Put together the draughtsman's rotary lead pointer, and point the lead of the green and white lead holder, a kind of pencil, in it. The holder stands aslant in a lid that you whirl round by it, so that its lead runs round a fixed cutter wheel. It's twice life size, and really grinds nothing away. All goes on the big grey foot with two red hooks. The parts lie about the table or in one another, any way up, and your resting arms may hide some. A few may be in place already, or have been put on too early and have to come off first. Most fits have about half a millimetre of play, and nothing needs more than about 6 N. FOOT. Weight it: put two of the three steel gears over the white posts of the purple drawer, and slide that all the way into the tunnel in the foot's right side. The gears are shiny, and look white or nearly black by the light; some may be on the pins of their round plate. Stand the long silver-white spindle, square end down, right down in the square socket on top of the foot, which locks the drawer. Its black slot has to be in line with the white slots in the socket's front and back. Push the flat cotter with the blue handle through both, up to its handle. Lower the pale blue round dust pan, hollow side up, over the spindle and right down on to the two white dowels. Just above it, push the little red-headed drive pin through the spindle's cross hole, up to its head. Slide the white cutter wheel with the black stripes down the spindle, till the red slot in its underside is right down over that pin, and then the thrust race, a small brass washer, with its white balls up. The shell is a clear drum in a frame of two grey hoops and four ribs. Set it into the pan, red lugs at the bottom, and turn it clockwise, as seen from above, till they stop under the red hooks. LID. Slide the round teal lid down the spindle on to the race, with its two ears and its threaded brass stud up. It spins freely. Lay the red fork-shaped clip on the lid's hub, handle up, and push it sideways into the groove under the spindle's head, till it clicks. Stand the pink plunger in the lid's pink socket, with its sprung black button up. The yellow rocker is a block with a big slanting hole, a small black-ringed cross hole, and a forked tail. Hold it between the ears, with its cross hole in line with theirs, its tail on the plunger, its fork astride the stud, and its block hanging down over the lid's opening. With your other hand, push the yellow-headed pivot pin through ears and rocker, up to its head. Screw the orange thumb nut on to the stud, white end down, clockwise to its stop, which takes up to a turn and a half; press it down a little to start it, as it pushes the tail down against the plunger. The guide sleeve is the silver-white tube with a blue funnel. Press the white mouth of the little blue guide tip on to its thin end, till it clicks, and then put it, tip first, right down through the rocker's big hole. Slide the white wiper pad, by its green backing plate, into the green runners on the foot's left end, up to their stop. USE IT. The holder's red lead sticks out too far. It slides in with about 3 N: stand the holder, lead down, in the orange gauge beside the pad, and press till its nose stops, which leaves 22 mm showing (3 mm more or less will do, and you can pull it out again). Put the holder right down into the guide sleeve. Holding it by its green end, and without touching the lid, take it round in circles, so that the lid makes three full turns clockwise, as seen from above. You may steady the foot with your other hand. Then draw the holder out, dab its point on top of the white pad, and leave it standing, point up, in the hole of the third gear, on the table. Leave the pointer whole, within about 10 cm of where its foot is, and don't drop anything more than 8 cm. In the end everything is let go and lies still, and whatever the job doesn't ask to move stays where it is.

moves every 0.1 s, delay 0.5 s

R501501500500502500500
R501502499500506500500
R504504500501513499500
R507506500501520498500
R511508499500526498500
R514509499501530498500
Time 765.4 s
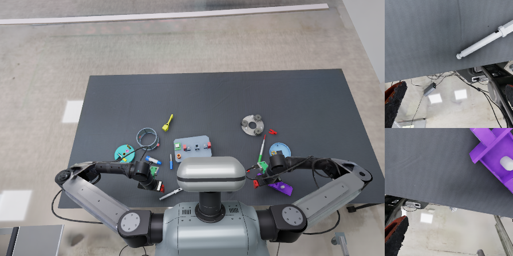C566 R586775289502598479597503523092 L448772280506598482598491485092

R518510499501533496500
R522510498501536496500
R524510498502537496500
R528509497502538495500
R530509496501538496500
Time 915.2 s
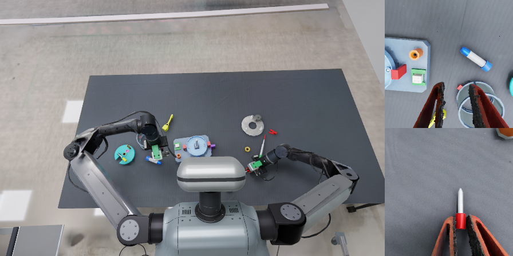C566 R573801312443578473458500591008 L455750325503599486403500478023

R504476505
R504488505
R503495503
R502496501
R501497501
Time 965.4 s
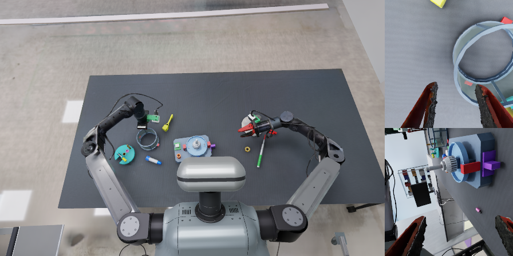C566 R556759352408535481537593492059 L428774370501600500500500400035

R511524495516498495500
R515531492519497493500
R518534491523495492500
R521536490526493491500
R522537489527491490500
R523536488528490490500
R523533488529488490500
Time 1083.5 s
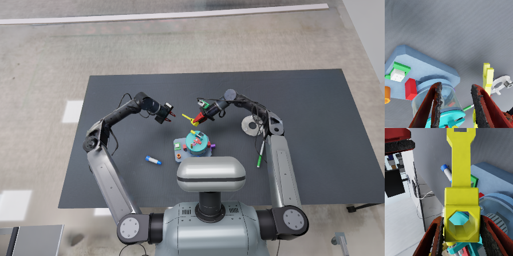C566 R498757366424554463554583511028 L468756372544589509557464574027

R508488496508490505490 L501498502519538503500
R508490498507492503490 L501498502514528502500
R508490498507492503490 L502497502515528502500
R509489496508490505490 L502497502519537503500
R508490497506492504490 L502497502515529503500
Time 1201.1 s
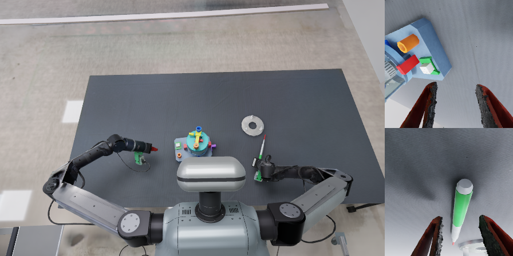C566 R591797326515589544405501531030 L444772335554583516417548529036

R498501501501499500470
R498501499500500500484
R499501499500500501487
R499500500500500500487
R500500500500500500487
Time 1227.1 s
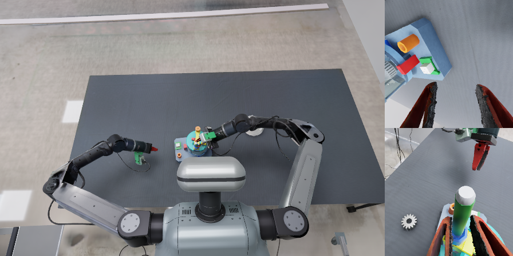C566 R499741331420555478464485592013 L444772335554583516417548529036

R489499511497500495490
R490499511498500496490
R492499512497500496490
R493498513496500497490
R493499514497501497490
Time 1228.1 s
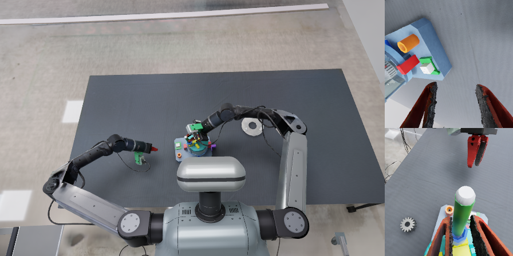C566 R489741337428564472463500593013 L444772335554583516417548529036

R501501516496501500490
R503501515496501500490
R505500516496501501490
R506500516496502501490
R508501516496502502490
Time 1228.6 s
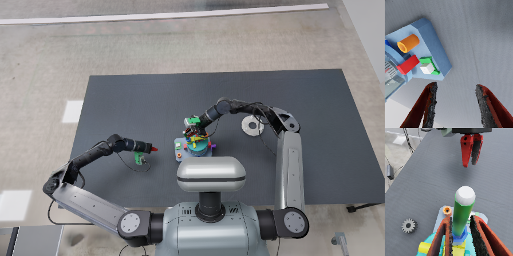C566 R487741342430563466464509593013 L444772335554583516417548529036

R510501515497501503490
R511501514497502502490
R512501512497502502490
R515501512497501503490
R517501513497502503490
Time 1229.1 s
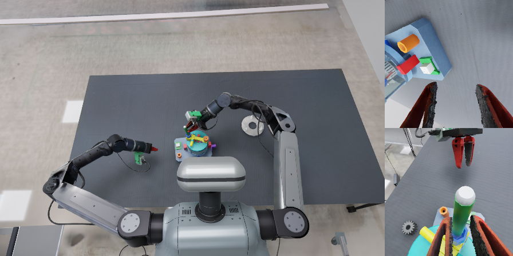C566 R488741349428557461464517592013 L444772335554583516417548529036

R513501510498502501490
R514501508498502502490
R517501507498501504490
R518501508498502504490
R519501505499502503490
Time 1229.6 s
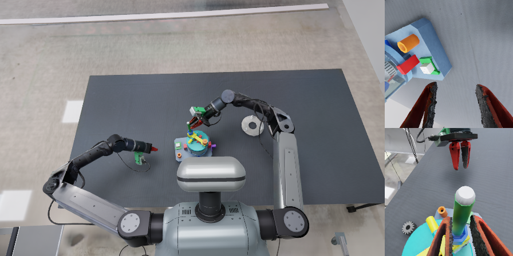C566 R492741354424550459463520591013 L444772335554583516417548529036

R520501502499501504490
R518501502499501504490
R518501500499501504490
R517501497500501505490
R516501497500501504490
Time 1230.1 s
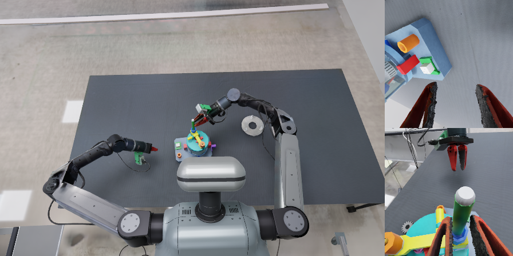C566 R497741357420544459464519591013 L444772335554583516417548529036

R517501495501501504490
R516501493502501504490
R515501493501501504490
R514501491502500503490
R513501489502500503490
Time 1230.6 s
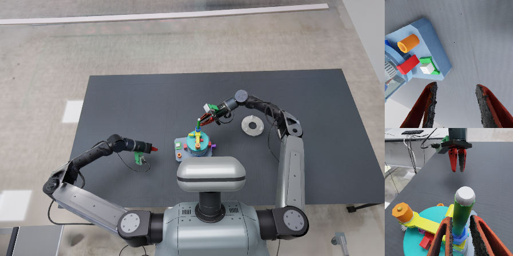C566 R503741358416537460464515592013 L444772335554583516417548529036

R512501489502500503490
R510502488503501503490
R509502486504501502490
R509502486504500501490
R507502485504499501490
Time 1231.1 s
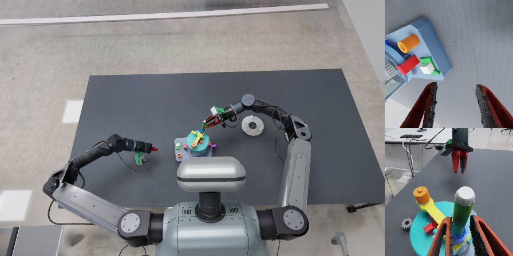C566 R509741355413533463464508593013 L444772335554583516417548529036

R504502484505500501490
R503502485505500501490
R502502484504500500490
R500502483504500499490
R499502483504499499490
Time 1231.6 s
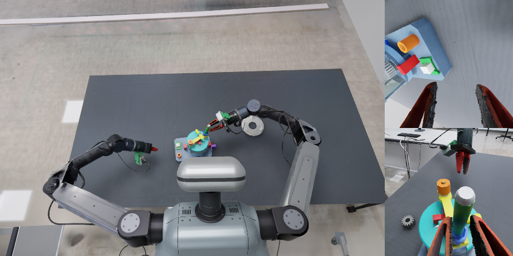C566 R514741351411531466465501594013 L444772335554583516417548529036

R496501484505499498490
R493500484506499498490
R494500485506499498490
R492501486505499498490
R490501487505499497490
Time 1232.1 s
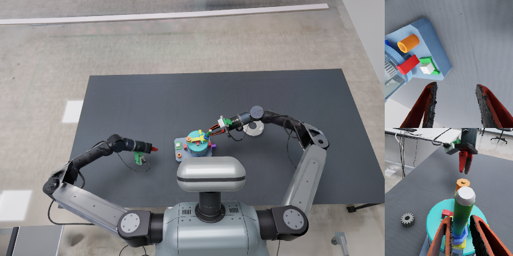C566 R515741344410533471467492594013 L444772335554583516417548529036

R489501488504499497490
R488500490505499497490
R486500491504499496490
R485500491505499496490
R484500493504499495490
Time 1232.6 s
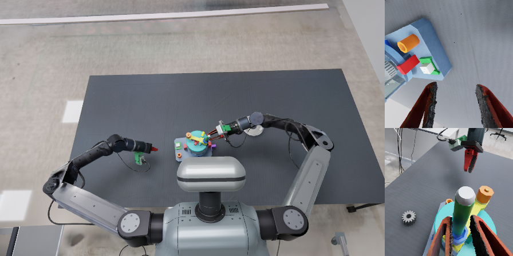C566 R514740339411538474467486593013 L444772335554583516417548529036

R484500495504499495490
R486500496503499495490
R487500499503499495490
R488500501502500495490
R488500502502500495490
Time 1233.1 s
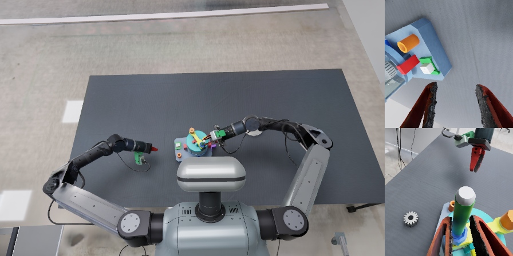C566 R508740333414546477466483592013 L444772335554583516417548529036

R490500502502499496490
R492500503501499497490
R493500505500500497490
R493500505501501496490
R494500505501500496490
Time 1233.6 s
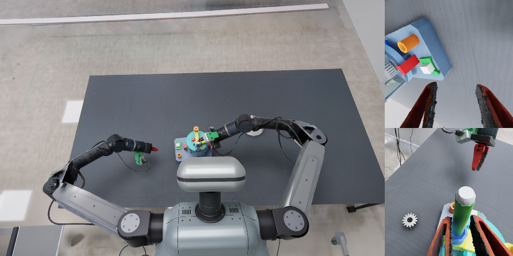C566 R502740331418553478465484592013 L444772335554583516417548529036

R495500504501500497490
R495500504
R497500505501500498490
R497500505500500497490
R497500505
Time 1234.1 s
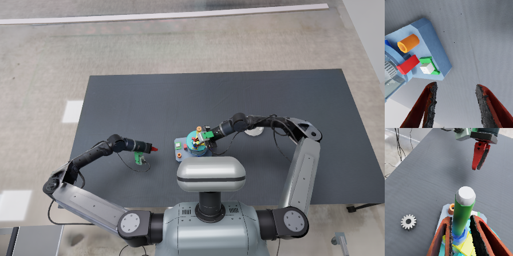C566 R498741331421557478464486592013 L444772335554583516417548529036

R497500505
R498499505500500498490
R499499505
R498500504500501498490
R498499504
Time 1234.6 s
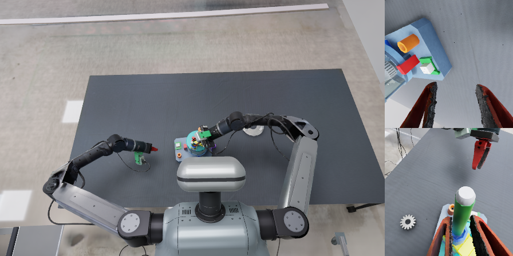C566 R496741331423559478463487592013 L444772335554583516417548529036

R498499505500500498490
R498499505
R498499504
R499499504500500498490
R499499504
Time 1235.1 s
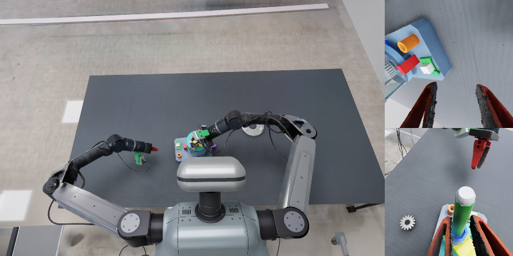C566 R494741332424560477464489592013 L444772335554583516417548529036

R498499504499501498490
R498499504
R499499503
R500499503
R501499502
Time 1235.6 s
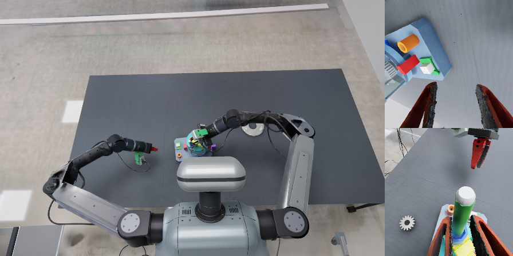C566 R493741333425562476463490592013 L444772335554583516417548529036

R501499502
R501499502
R501499502
R501499502
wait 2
R496499505499500499490
R492500509497500497490
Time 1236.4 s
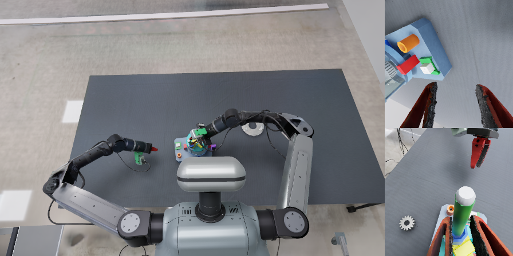C566 R492741333425562476463491593013 L444772335554583516417548529036

R490500510498500497490
R491500511498500498490
R492500513496500498490
R493500514496500498490
R494500514497500498490
R496500515496501499490
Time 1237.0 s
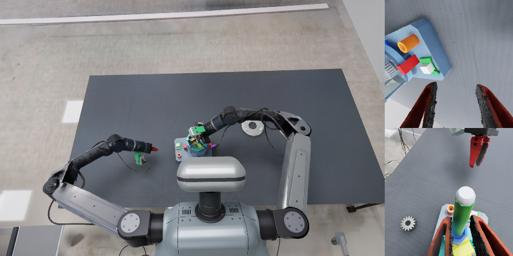C566 R491741335427564474464496593013 L444772335554583516417548529036

R497500515497501500490
R499501515496501500490
R500503514494500500490
R500503512495501501490
R502503512496501501490
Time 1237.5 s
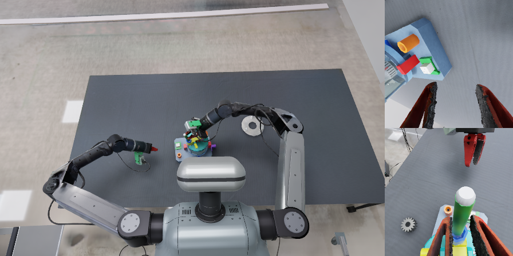C566 R488741341430564469464505593013 L444772335554583516417548529036

R504503512495501502490
R504503511495501502490
R506503511496501502490
R508503511496501503490
R509503511496501503490
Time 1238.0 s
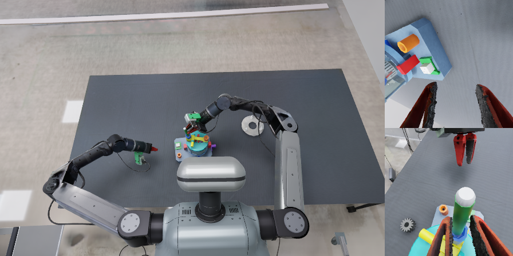C566 R488741347429561464464513593013 L444772335554583516417548529036

R511504510496502503490
R512504508496502504490
R514503508497502504490
R516504508497502504490
R517504506497501505490
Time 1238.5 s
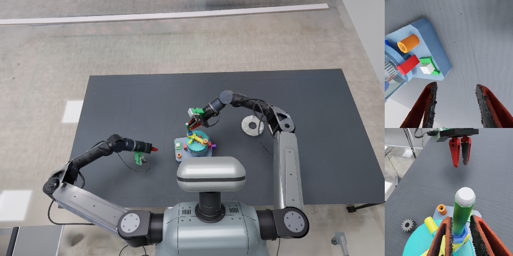C566 R490741353427555460464518592013 L444772335554583516417548529036

R515504504497502505490
R515504502498502505490
R516503500499501505490
R515504500499501504490
R515504498499502504490
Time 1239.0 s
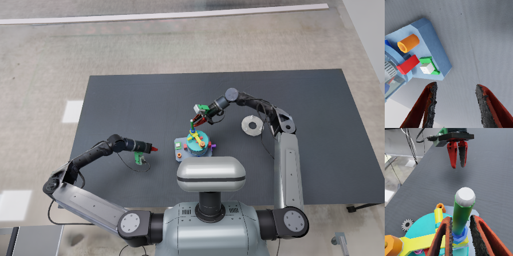C566 R495741356423549459464519591013 L444772335554583516417548529036

R515503496500502505490
R515504495500501505490
R515504493501501505490
R514503491501501505490
R513504491501501504490
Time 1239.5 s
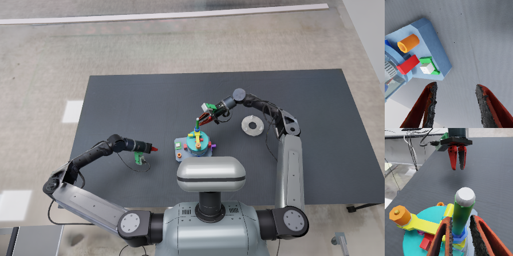C566 R502741358418540459463517591013 L444772335554583516417548529036

R512504490501501504490
R511503487502501504490
R510503487502501503490
R509504485503501502490
R507504484504501502490
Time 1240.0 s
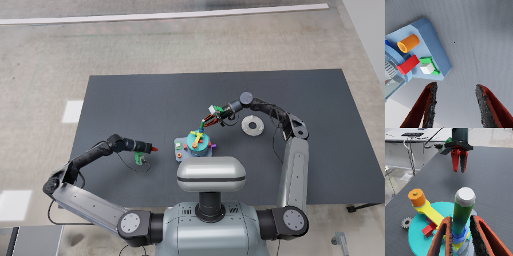C566 R508741356414534462463510592013 L444772335554583516417548529036

R507504485503500502490
R505504484503500502490
R503504483505500501490
R502504483504500501490
R500504483504500500490
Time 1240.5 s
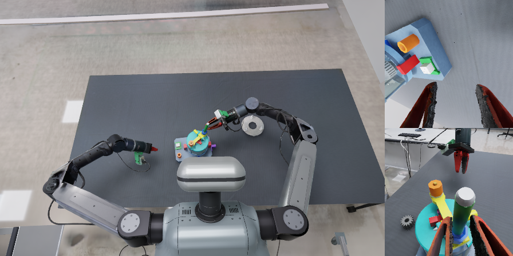C566 R513741352412532466465502593013 L444772335554583516417548529036

R498504481504500499490
R497503482504500499490
R494503482505500499490
R492502482505500498490
R492501483505499499490
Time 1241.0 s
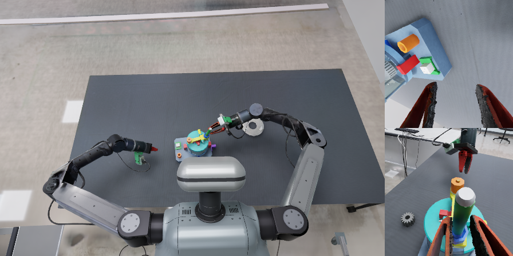C566 R515741347411533470466493594013 L444772335554583516417548529036

R490501484504498499490
R487502485503499498490
R485501485504499497490
R484501486505499497490
R483501487505498497490
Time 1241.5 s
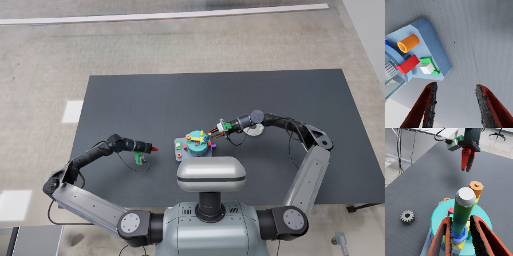C566 R514740341411538474467486593013 L444772335554583516417548529036

R484501490504499497490
R483501492503499497490
R482501493503499496490
R484501495503499496490
R484501497503499496490
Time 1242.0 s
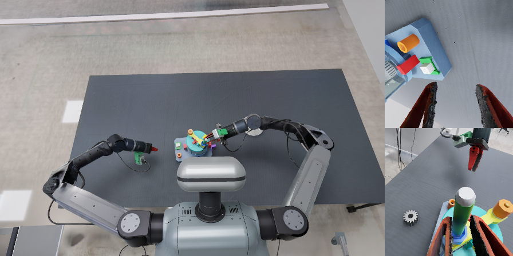C566 R510740334414544476466483592013 L444772335554583516417548529036

R483501500502500495490
R485501501502499495490
R485501502501499495490
R484501504500500495490
R485501504500499496490
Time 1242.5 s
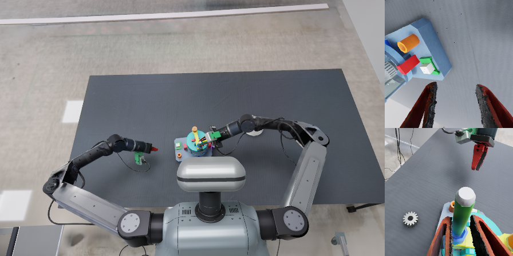C566 R504740331417551478465483592013 L444772335554583516417548529036

R486501506499499496490
R486501507498500496490
R487500507498500496490
R489500508498500496490
R489500510497500497490
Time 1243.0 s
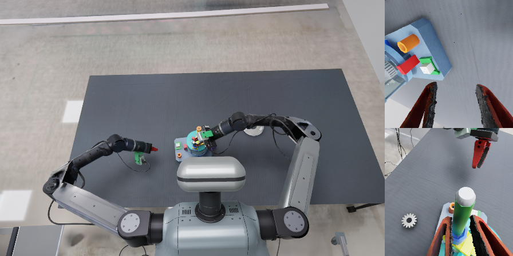C566 R497740332422559478464487592013 L444772335554583516417548529036

R490500510497500497490
R491501511497500497490
R492500512496500498490
R493500512497500499490
R495501513496501499490
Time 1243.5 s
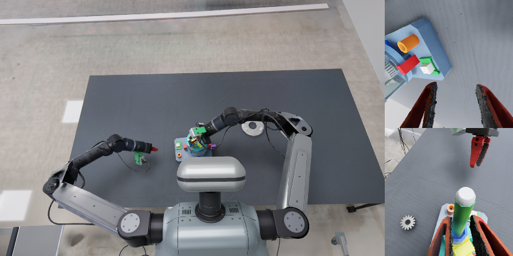C566 R492741335427563475463495593013 L444772335554583516417548529036

R496502514495501499490
R497502513496500499490
R498503513496500500490
R500503514495501501490
R501503513495502501490
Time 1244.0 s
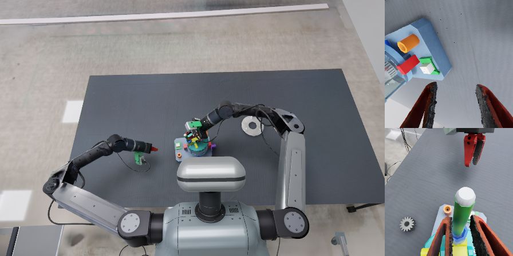C566 R488741340429564470464503593013 L444772335554583516417548529036

R503503512495501502490
R504503512495500502490
R505503512495501502490
R506503510496501502490
R508503509496501503490
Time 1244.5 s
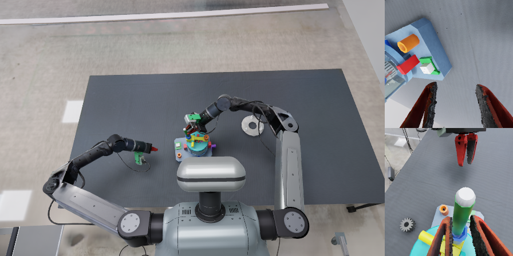C566 R488741346430562466464511593013 L444772335554583516417548529036

R510504510496502503490
R507504507497502502490
R510504506497501503490
R513503507497501504490
R513504508497502503490
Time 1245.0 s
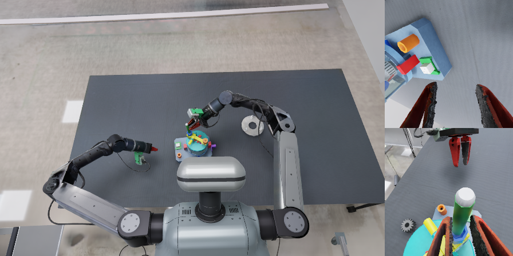C566 R490741352427556461464518592013 L444772335554583516417548529036

R515504506497502504490
R516504505498501505490
R516504504497502504490
R516504502498502504490
R516504499499501506490
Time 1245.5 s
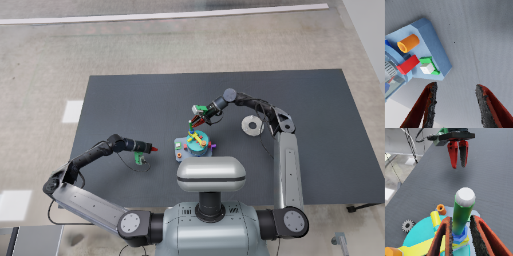C566 R494741356424550459464520591013 L444772335554583516417548529036

R515504499499501505490
R515504497500502504490
R515504495501501505490
R515504495500501505490
R513504494500502504490
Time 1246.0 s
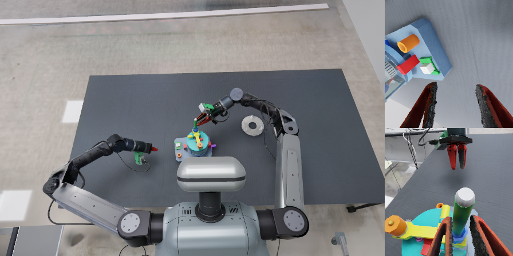C566 R499741358420543459463519591013 L444772335554583516417548529036

R511504492501501503490
R511504492501501503490
R509504492500501503490
R507503492500501503490
R506503491501500502490
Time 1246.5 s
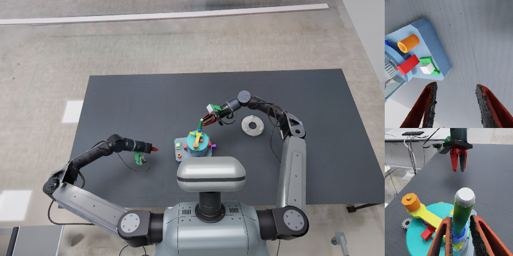C566 R506741358416536461463514592013 L444772335554583516417548529036

R505503491
R504503491500500501490
R503503492501500502490
R503503492
R502503493
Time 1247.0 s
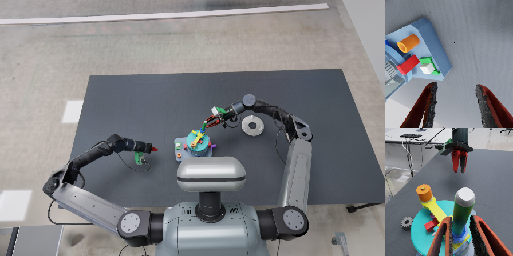C566 R510741355413533464464508593013 L444772335554583516417548529036

R502503493500500501490
R501503492
R501504492500500501490
R500504493
R500503493500500501490
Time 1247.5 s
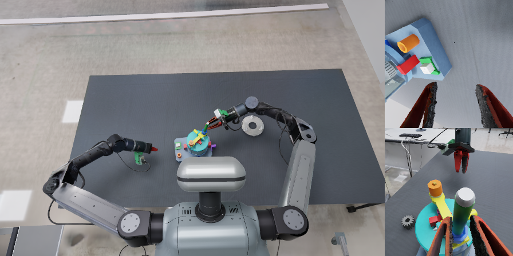C566 R512741354412532465464505593013 L444772335554583516417548529036

R500503492
R500504492500499500490
R500504493
R499504493500499501490
R500504492501500501490
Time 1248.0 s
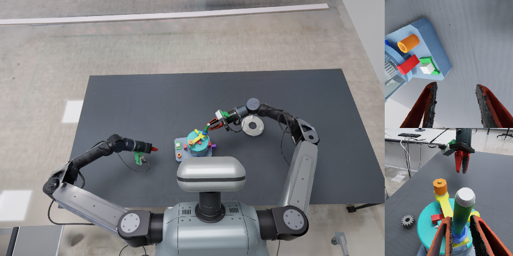C566 R513741352412532466465502594013 L444772335554583516417548529036

R500504493
R500504493
R500504493500499500490
R499504493
R499504494
